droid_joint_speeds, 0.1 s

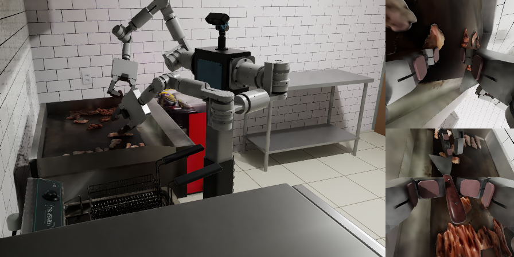R joints 68 74 58 102 -129 -62 40, 447 -367 489, 42 56 -72, 90 -37 23, 0. L joints 0 84 -3 -81 -94 42 -85, 557 -184 416, 15 -76 -64, 12 -63 77, 70. Torso joints 338. Base. Camera 1290 1549 1069, -54 -77 -34, -82 58 0

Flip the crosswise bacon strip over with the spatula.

[0.00, 0.00, -0.01, 0.00, 0.00, 0.00, 0.00, 1.00, 0.00, -0.10, 0.01, -0.14, 0.05, -0.01, -0.08, 0.31, 0.000, 0.000, 0.000, 0.00]
